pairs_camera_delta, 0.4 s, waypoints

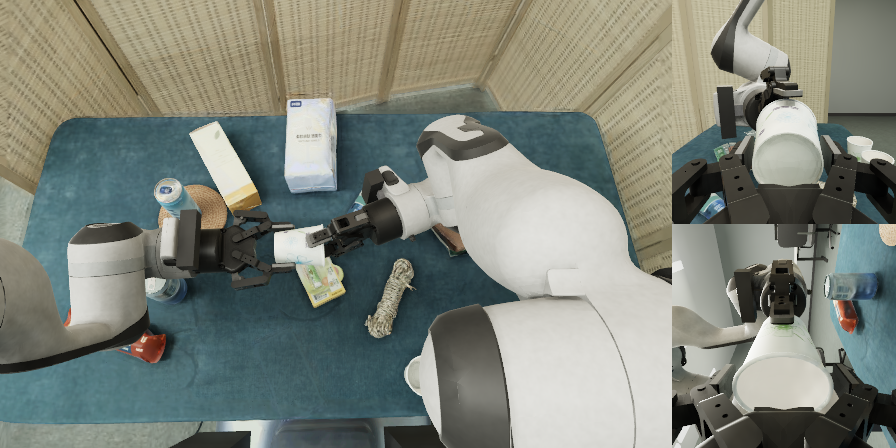R -41 43 683, -92 36 -15, -2 34 94, 85. L -84 39 681, 100 -5 3, 6 94 -34, 58. Camera 876, 2 -33 -94

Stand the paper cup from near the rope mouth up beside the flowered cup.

R: position x=+0 y=+1 z=-2 rotation rx=-0.1 ry=+0.0 rz=+0.1 grip=-15 | L: position x=+0 y=+0 z=+0 rotation rx=-0.1 ry=-0.8 rz=+0.3 grip=-1
